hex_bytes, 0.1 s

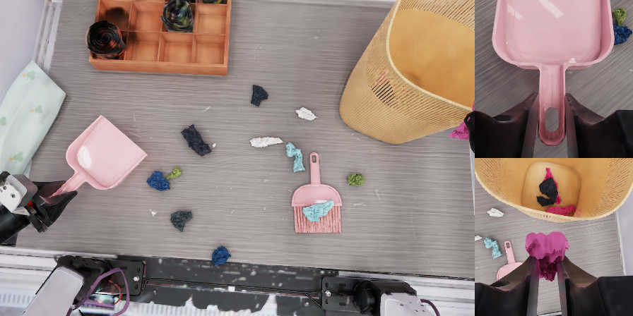R 318 375 123, 15 65 74, 99 -4 -17, 17. L -359 639 52, 57 46 68, 76 0 -65, 25. Camera 751, 0 98 18, 100 0 0

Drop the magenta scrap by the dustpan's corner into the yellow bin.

87182388D80B815809E00800800800800800800FFF
